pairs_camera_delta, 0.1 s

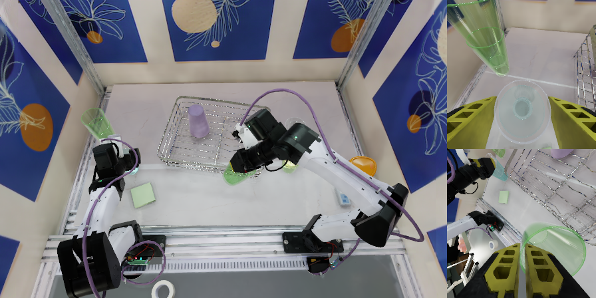R 35 53 792, -59 35 73, 72 -17 67, 5. L -371 17 964, -17 -39 90, 98 -18 10, 73. Camera 950, -1 -52 -85

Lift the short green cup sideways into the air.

R: position x=-35 y=-61 z=-35 rotation rx=-7.7 ry=-16.6 rz=+19.2 grip=-5 | L: position x=+1 y=+6 z=-7 rotation rx=-1.7 ry=+0.8 rz=-0.6 grip=+20
